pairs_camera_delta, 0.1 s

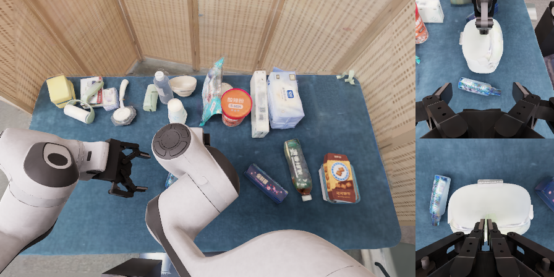R -23 114 680, 12 34 93, 99 -3 -11, 5. L -180 99 651, 64 26 72, 0 94 -34, 85. Camera 839, 1 -34 -94

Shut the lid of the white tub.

R: position x=+1 y=+1 z=+2 grip=+31 | L: position x=+0 y=+0 z=+0 rotation rx=+0.0 ry=-0.1 rz=+0.1 grip=+1
